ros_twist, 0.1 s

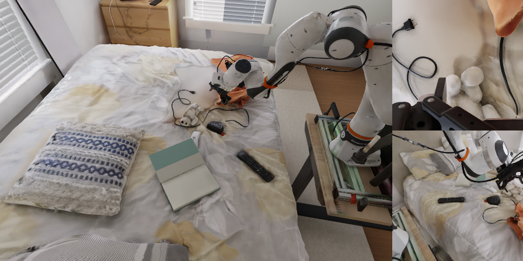R 677 -219 147, 35 -38 -85, -69 51 -51, 89. Camera 604 788 962, 12 -66 -74, -98 -18 0

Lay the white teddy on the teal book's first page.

twist: {linear: {x: 0.073, y: 0.033, z: 0.005}, angular: {x: 0.16, y: 0.07, z: 0.25}}
gripper: {position: 0.089}
